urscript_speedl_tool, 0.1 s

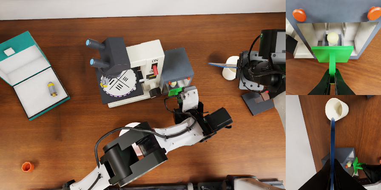R 298 625 337, 1 84 54, -5 54 -84, 4. L 145 817 306, -24 54 81, 96 3 27, 8. Camera 888, 1 93 37, 100 -1 0

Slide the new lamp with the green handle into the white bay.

speedl(in_tool([0.000, 0.000, 0.000, 0.00, 0.00, 0.00]), a=5) # right
rq_move(255) # right
speedl(in_tool([0.012, -0.003, 0.019, 0.00, 0.00, 0.00]), a=5) # left
rq_move(255) # left
